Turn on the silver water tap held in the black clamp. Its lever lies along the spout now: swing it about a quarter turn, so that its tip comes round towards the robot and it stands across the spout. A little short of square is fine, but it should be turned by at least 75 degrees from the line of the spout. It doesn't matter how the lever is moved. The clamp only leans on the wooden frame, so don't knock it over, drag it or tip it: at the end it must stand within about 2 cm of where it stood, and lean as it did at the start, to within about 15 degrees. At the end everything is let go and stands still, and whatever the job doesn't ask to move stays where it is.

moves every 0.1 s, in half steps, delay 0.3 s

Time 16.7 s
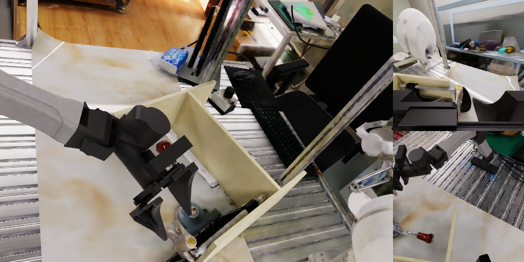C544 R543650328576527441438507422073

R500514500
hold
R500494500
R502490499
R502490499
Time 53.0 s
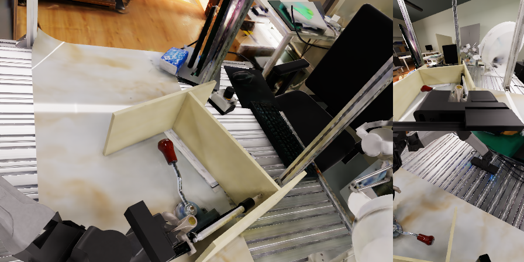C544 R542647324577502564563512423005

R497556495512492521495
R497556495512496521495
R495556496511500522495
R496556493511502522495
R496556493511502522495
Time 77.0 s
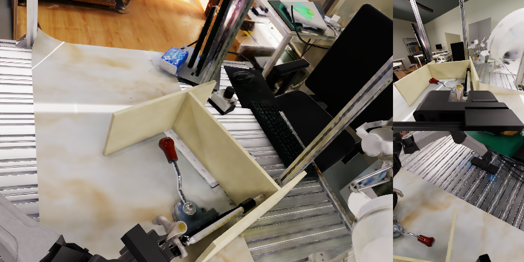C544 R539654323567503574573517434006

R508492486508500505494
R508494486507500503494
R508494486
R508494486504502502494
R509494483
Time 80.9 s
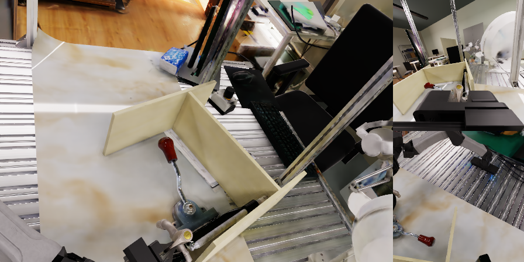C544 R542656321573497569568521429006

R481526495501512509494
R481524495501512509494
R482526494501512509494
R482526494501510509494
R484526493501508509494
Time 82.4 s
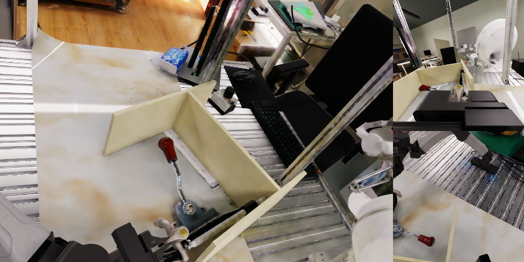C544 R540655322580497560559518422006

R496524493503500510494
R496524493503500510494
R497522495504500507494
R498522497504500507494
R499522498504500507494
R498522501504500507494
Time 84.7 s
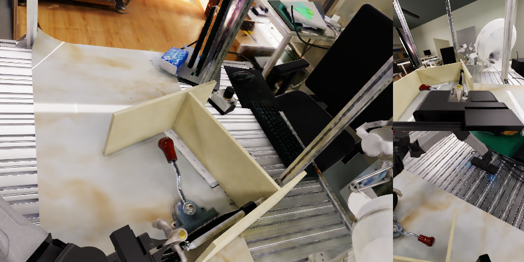C544 R539655321580498560559519422006

R503490517500496516494
R504486519498496513494
R506484517499496510494
R507482519497494507494
R508480521498494504494
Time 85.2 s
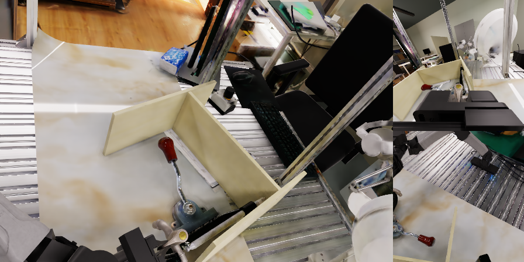C544 R539655321580505560557527422006

R510480520497494499494
R510480520497494495494
R511480522496494493494
R511478522496494493494
R510480520496494493494
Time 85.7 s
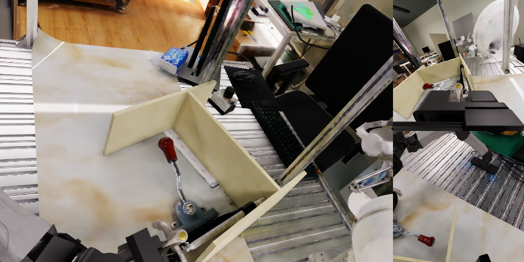C544 R539655321579510560555531423006

R511480519496496493494
R510480520497496490494
R510480520497496490494
R510480513497498490494
R509480511497498490494
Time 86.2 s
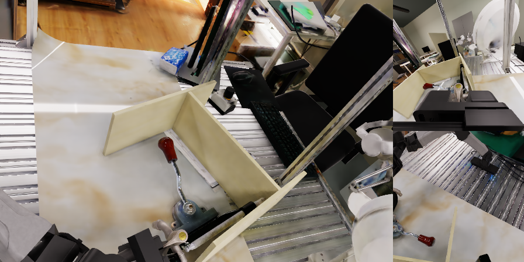C544 R539655321579511561555532423006

R509480511497498490494
R509482511497498490494
R508482509497498490494
R506482510498498492494
R506482510498498492494
R503482510497498495494
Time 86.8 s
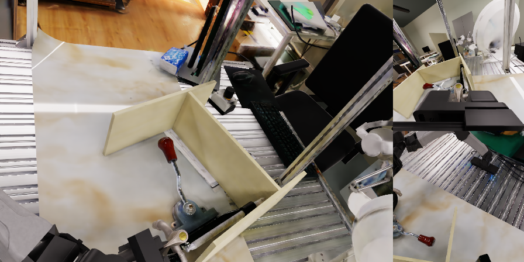C544 R539655320579510561555531423006

R503482510497498495494
R503482510
R503484510
R502484508
R502484503
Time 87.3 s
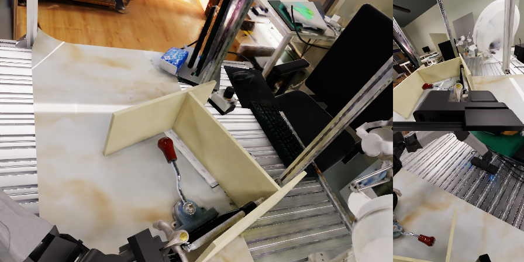C544 R539655321579510561556530423006

R500484500
R500486496
R499486494
R499486494
R499486494
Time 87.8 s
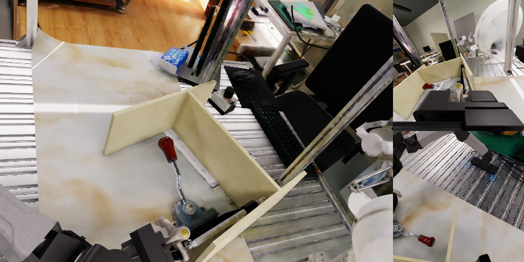C544 R540655322578510561557530423006

R499486494
R499486494
R500488496
R500488496
R500488496
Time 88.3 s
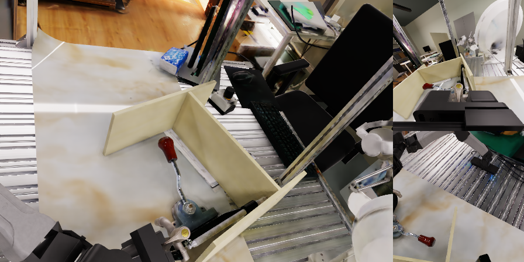C544 R540655322578510562557530423006

R500488496
R500488496
R500488496
R500488496
R500488496
R500490496
R500490496
R500490496
R500490496
R500490496
R498496497
R497500499500500496494
R495506503499502494494
R493512504499502491494
R488516507496502489494
R482518513496502489494
R478518518495502491494
R478520518494504494495
R479522515494504494495
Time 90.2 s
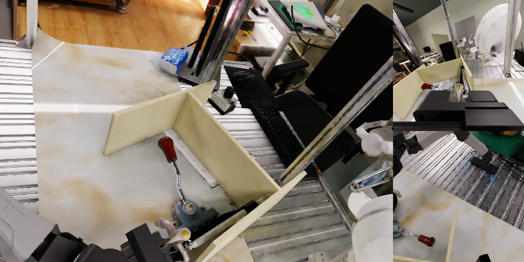C544 R540655322579507561558525423006

R479524512495506496495
R479524508496508498495
R480524502496510500495
R481524495497512502495
R479524489498514504495
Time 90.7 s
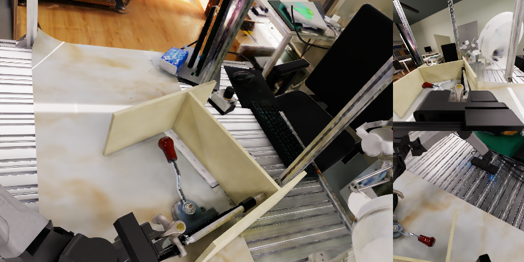C544 R537655325579503562560519422005

R479524485499516505495
R479524485500516507495
R479524480501518509495
R479524477501518509495
R478524476501518509495
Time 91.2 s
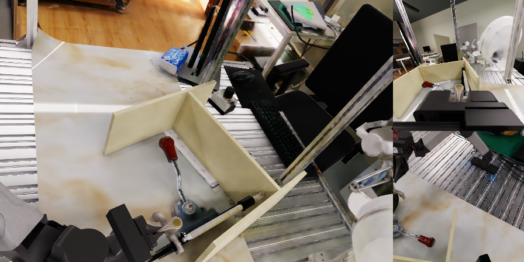C544 R536655327580502560559515421005

R479524473501518509495
R480524475500516507495
R483524475500514507495
R486524476500512507495
R486524476500512507495
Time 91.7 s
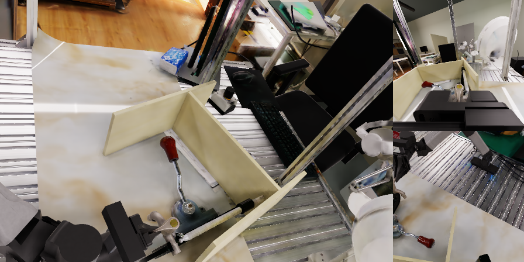C544 R534655327582503557556516418005

R486524476500512507495
R486524476500512507495
R488524477500512507494
R492524479501508506494
R495524484501506506494
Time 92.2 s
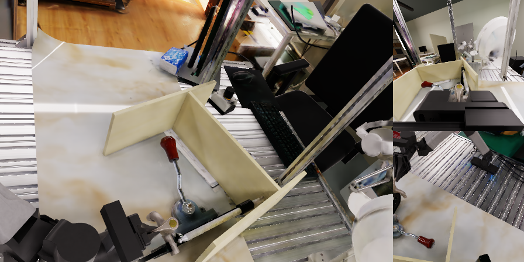C544 R533655326583503555554516418006

R497524490501504506494
R498522497501502506494
R499522498501500506494
R499522498501500506494
R499522498501500506494
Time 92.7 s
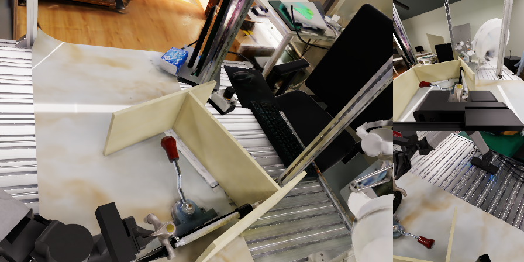C544 R532655324585503552551515415006

R499522498501500506494
R500520500501500506494
R498520501501500506494
R500520500503500505494
R498520501503500505494
R498520501503500505494
R498520501503500505494
R498518501503500505494
R498518501503500505494
R498518501503500505494
R498518501503500505494
R498518501503500505494
R498518501503500505494
R498518501503500505494
R500516500503500505494
R500516500503500505494
R500516500501500506494
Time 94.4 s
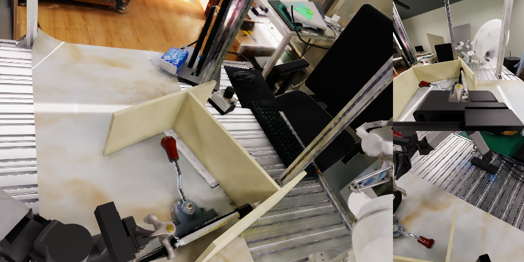C544 R532655324585503552551514415006

R500516500501500506494
R500516500503500505494
R500516500503500505494
R500516500501500506494
R500514500
R500514500
R500514500
R500514500
R498514501
R498514501
R498514501
R497514502
R498508504502500508494
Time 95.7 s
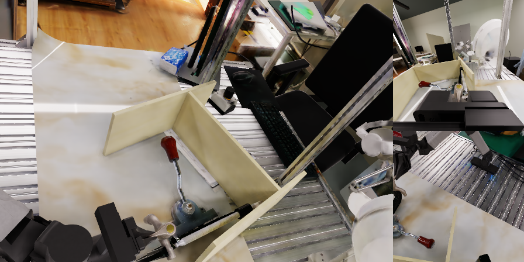C544 R532655324585503552551515415006

R499504505503500510494
R498498508506498513494
R497492511507496515494
R499486514507494515494
R499482514507494512494
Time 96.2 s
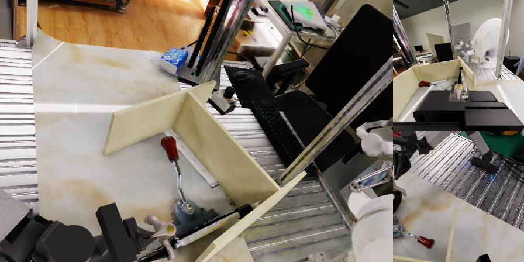C544 R532655323585505552551516415006

R502480515505490509494
R505478516505488504494
R506478517504486500494
R506478522502484496494
R506478525503482493494
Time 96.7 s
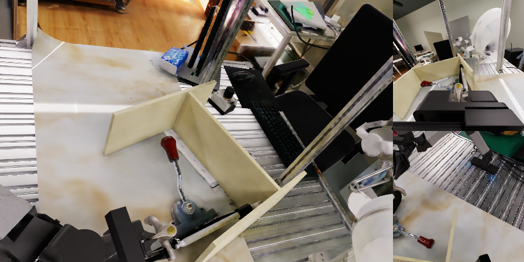C544 R533655323584511553550523416006

R505478527503480493494
R505478527502482492494
R506478529502482492494
R504478530500486493494
R503478531500488493494
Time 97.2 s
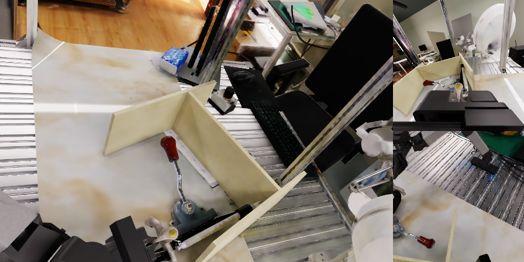C544 R533655321581511558554526420006

R504478533500490493494
R504478533500490493494
R503478531500490493494
R502478527500492493494
R503478524500492493494
R502478522500492493494
R502478522500492493494
R502480520499494494494
R504480519498494492494
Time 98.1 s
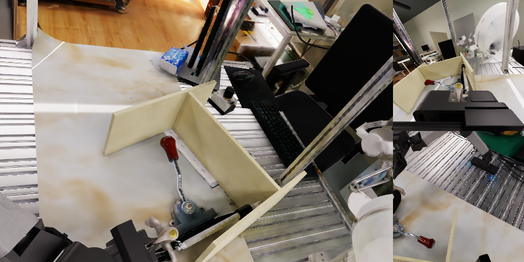C544 R534655321579510560556526421006

R505480516498496492494
R505480516498496492494
R506480513498498492494
R506482510496498493494
R505482504496500493494
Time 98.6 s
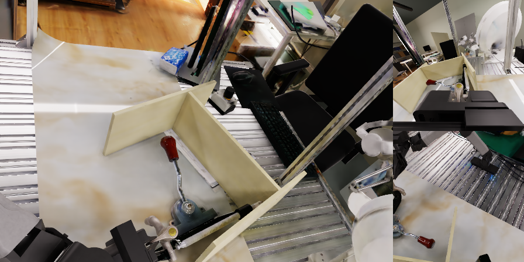C544 R533655322578510562557528423006

R503482498496500493494
R503482493496502493494
R503482493496502493494
R503482493496502493494
R503482493496502493494
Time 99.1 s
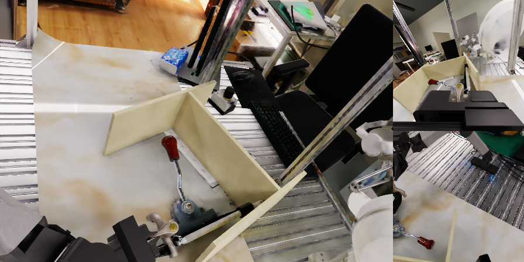C544 R533655324577509563559528424006

R503482493497502495494
R503484493497502495494
R503484493497502495494
R503484493497502495494
R504484495497502495494
R504484495497502495494
R504484495497502495494
R504484495
R502484496
R502484496
R502486496
R502486496
R502486496
R502486496
R501486497
R501486497
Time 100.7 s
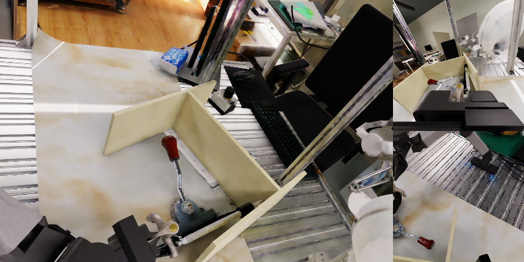C544 R534655324577509563559527424006

R499488498
R499488498
R499488498
R500484500
R500482500501496497494
R500480500501494497494
R500478500501492497494
R501482497500490496495
R500486496500488496495
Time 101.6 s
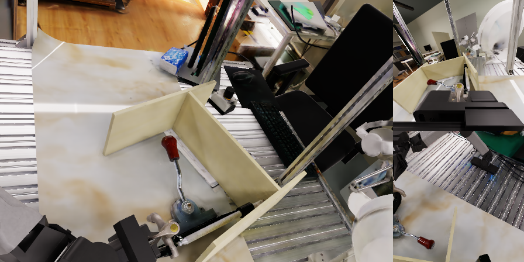C544 R534655324578510562558527423006

R498490492501488495495
R495494491501486495495
R493496492501486495495
R490498492501488495495
R490500492500490496495
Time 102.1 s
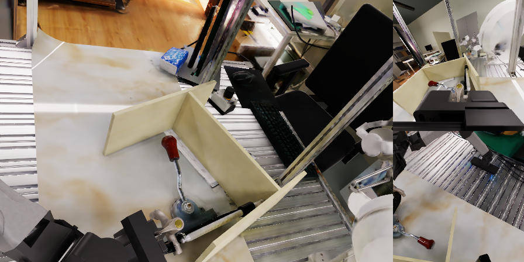C544 R535652325576510564559528424005

R489502490500490496495
R491502496500490496495
R491502496501492497495
R492502495
R494500494
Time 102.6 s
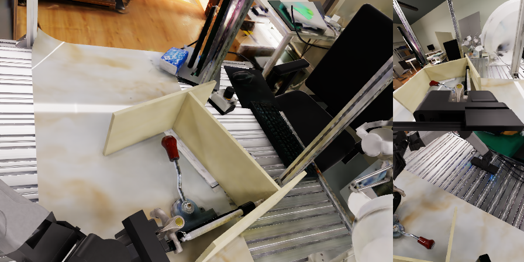C544 R536652326574509566562527427005

R496498493
R499498494
R500498496
R500498496
hold
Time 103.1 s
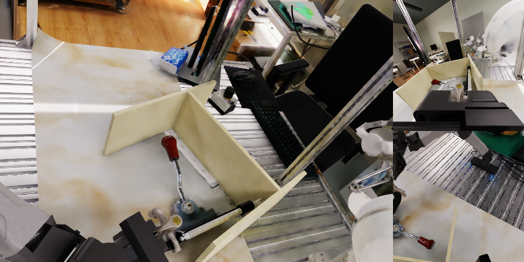C544 R535652326572508569565526429005

hold
R501498497499500498495
R502498496498498497495
R502498496497496495495
R503500498495492491495
R503498498492490491495
R504498500491490489495
R504496502491488489495
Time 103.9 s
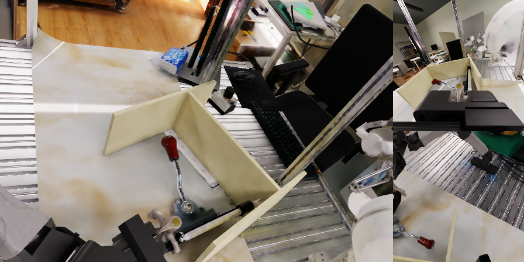C544 R534652325571508570566526430005

R505498504491488489495
R503498505491488489495
R502500503489488490495
R501500506490488492494
R501500506490488492494
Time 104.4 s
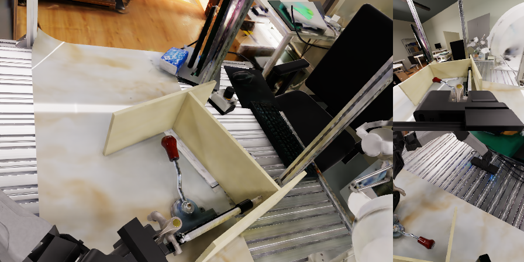C544 R535652324567506574572520433006

R500502507490488492494
R500504507491486494494
R498506508491486494494
R496506509492486495494
R495508510496490498494
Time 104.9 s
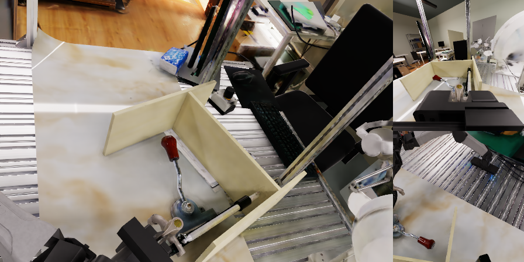C544 R536652323563506577576512437006

R493508511497492499494
R494508513498494501494
R494508513
R494508513
R496508512
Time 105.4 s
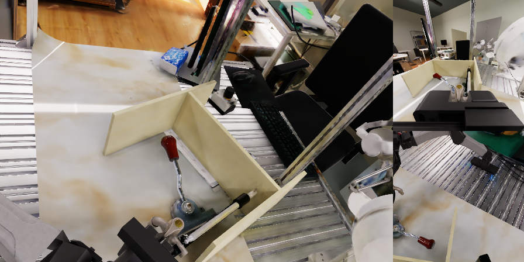C544 R537652323560506580579507439006

R496508512
R496508509503498505494
R496506509503498505494
R497506507503498505494
R496506505503498505494
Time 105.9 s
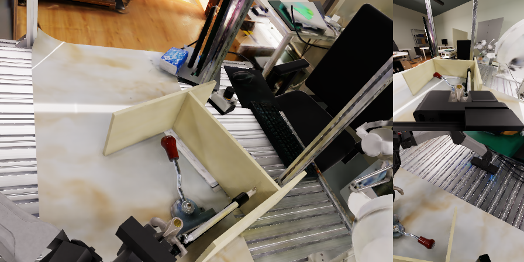C544 R537652323559507580580505440006

R497506502
R498506501
R498504501
R498504501
R500504500
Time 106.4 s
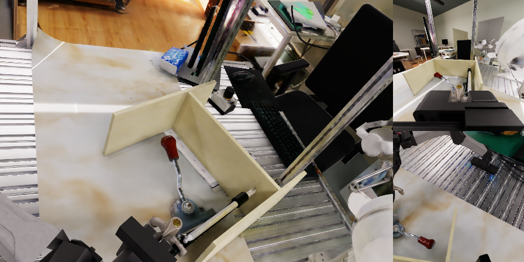C544 R536652323559507580580506441006

R500504500
hold
hold
hold
hold
